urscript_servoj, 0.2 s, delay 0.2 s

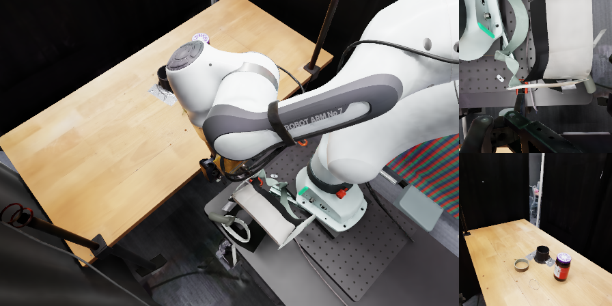R joints 32 -39 20 -159 20 105 39, 127 228 253, -27 -11 -96, 0 99 -11, 88. Camera -88 427 913, 36 -29 -89, -64 -77 -1
servoj([0.5629, -0.6877, 0.3528, -2.7829, 0.3494, 1.8302, 0.6824])
rq_move(0)

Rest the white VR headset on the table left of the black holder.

servoj([0.6580, -0.7927, 0.4131, -2.8435, 0.4433, 1.8100, 0.7223])
